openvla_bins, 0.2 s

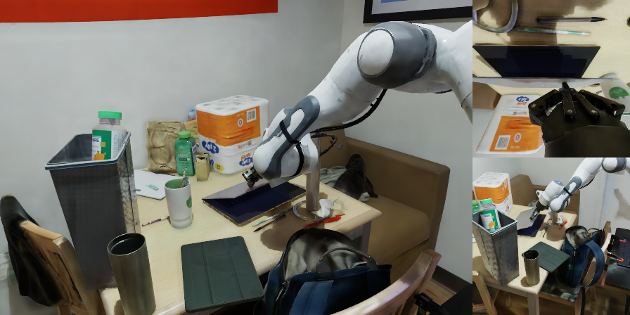R 51 92 1114, -32 60 73, -78 26 -57, 0. Camera 612, -4 -93 -37

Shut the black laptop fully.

132 144 131 120 131 122 0
